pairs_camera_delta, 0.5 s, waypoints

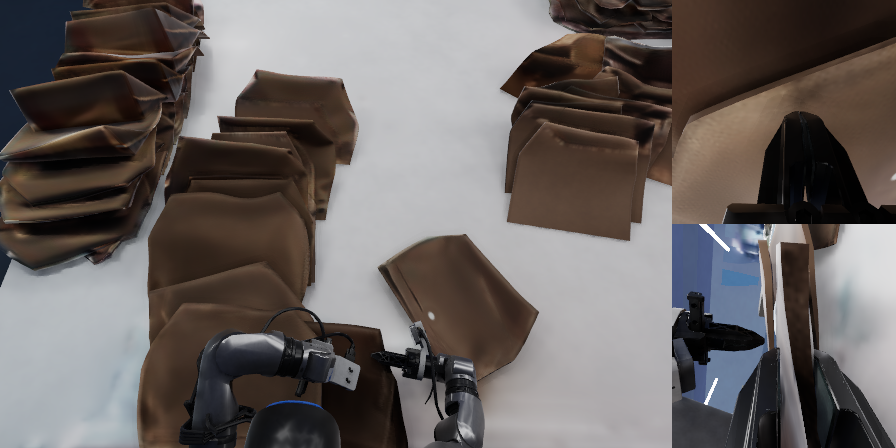R 88 291 919, -98 -16 13, 7 32 95, 14. L -51 315 882, -11 48 87, -28 82 -50, 0. Camera 1028, 2 -49 -87

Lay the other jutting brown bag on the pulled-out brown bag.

R: position x=+19 y=-8 z=-7 rotation rx=+1.0 ry=+0.8 rz=+4.7 grip=-14 | L: position x=+0 y=-1 z=-2 rotation rx=-0.4 ry=-0.2 rz=+0.1
